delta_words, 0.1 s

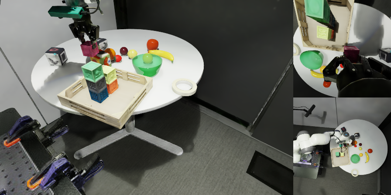R -268 316 734, 2 100 -1, -94 2 34, 48. Camera 483, -1 65 76, 100 1 0

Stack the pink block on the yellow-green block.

R right 23 up 17 near 47 tipaway 1 cw 4 tipleft 2 close 39
